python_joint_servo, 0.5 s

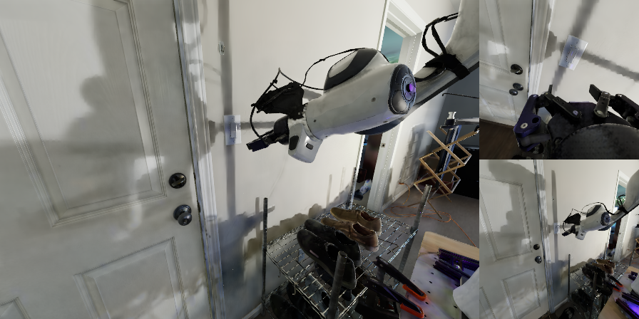R joints 31 -21 -2 -148 -115 145 -67, 520 215 400, 95 -4 -32, 6 -95 30, 88. Camera 142 553 476, 79 -55 -26, -57 -82 -4
arm.servo_j([0.549, -0.368, -0.030, -2.581, -2.015, 2.537, -1.167])
arm.gripper.move(0.088)

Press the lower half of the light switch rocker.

arm.servo_j([0.554, -0.378, -0.018, -2.591, -1.977, 2.504, -1.208])
